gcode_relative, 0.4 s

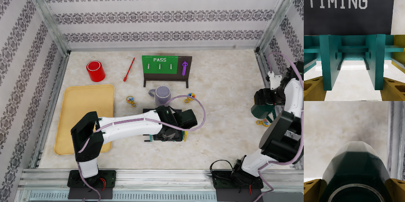R 296 -450 148, 27 -3 -96, -3 -100 3, 73. L 159 -19 109, 24 -4 -97, -3 -100 4, 58. Camera -185 17 963, 51 3 -86, 1 -100 -3

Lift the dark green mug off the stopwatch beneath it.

T1 G91 G1 X38.8 Y23.3 Z-5.3 A0.4 B0.4 C2.6 S65.6
T2 G91 G1 X39.9 Y11.5 Z2.1 A-0.2 B-0.5 C0.9 S42.1
